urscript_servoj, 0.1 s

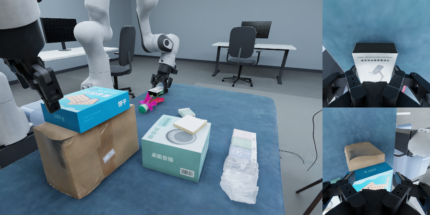R joints 27 -10 -42 -132 6 102 39, 387 -315 245, -32 29 -90, -92 12 36, 85. L joints 14 13 23 -150 -35 136 -57, 283 412 18, -8 -45 -89, 98 -18 0, 65. Camera 751 -520 373, -40 82 -41, 90 44 1
servoj([0.4736, -0.1694, -0.7326, -2.2963, 0.1053, 1.7805, 0.6893]) # right
rq_move(0) # right
servoj([0.2474, 0.2353, 0.3948, -2.6258, -0.6043, 2.3743, -0.9866]) # left
rq_move(61) # left

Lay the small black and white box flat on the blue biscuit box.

servoj([0.2270, -0.0043, 0.4509, -2.6731, -0.3813, 2.2783, -1.1919]) # left
rq_move(182) # left
